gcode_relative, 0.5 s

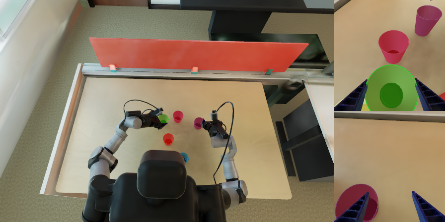R 538 -328 114, 81 13 -57, 15 -99 -1, 70. L 528 -15 115, 40 -71 -58, -88 -48 -1, 76. Camera -24 -37 1357, 44 0 -90, 3 -100 1

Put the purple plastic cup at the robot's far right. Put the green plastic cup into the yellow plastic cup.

T1 G91 G1 X-3.7 Y8.5 Z-0.5 A0.0 B0.0 C1.0 S95.4
T2 G91 G1 X-0.4 Y-0.1 Z29.5 A-0.2 B-0.2 C11.0 S69.6
